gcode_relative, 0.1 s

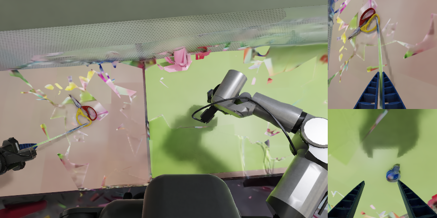R 440 -220 91, 13 -12 -98, 68 74 0, 67. L 256 557 123, 46 -30 -83, -88 -24 -40, 6. Camera 152 0 1023, 28 2 -96, 0 -100 -2

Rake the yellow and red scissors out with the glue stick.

T1 G91 G1 X0.0 Y0.0 Z0.0 A0.0 B0.0 C0.0 S68.0
T2 G91 G1 X6.0 Y1.2 Z14.2 A-0.2 B-0.1 C0.4 S0.0
